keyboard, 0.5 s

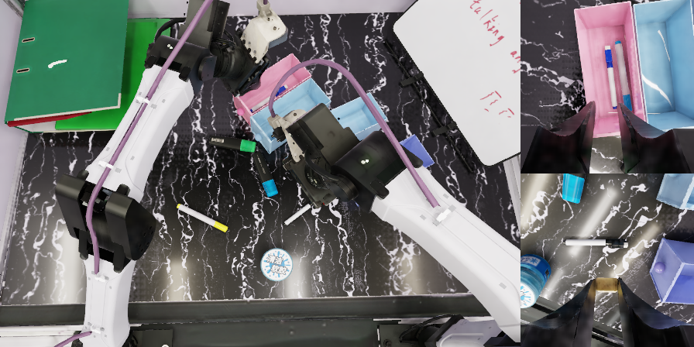R 100 633 151, -19 95 24, 79 0 61, 21. L -15 637 389, 63 68 36, 48 2 -87, 22. Camera 762, -1 96 27, 100 1 0

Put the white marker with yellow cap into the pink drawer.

R> a31 r33 w109 i9 e2 j6 x21 L> a90 f9 s87 i1 e22 j5 z12
